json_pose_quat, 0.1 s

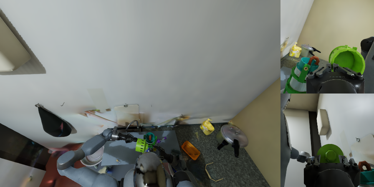R 248 -74 340, 31 83 46, 95 -26 -17, 58. L 330 36 333, -25 -97 -1, -89 22 40, 8. Camera -41 38 1313, 70 -3 -72, -5 -100 -1
{"right": {"position": [0.248, -0.074, 0.340], "rotation": [0.555, -0.454, -0.253, -0.650], "gripper": 0.058}, "left": {"position": [0.330, 0.036, 0.333], "rotation": [0.632, 0.541, -0.460, 0.309], "gripper": 0.008}}

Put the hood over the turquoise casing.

{"left": {"position": [0.325, 0.029, 0.334], "rotation": [0.642, 0.537, -0.452, 0.309], "gripper": 0.000}}
